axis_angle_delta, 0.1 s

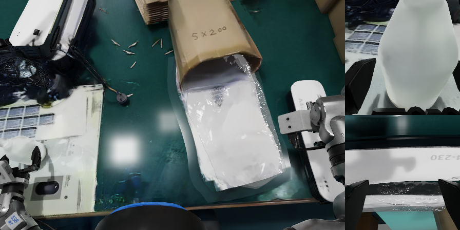R 266 -406 138, 2 -39 -92, 100 -4 4, 77. L 263 429 60, 94 18 -27, 20 -98 3, 81. Camera 107 -12 678, 38 -2 -92, -5 -100 0

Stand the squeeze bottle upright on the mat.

right rotation: -0.31 -0.25 -0.92 0.1; gripper: 7.7
left position: 0.3 -0.2 0.0; rotation: 0.83 0.02 -0.56 0.7; gripper: 8.2
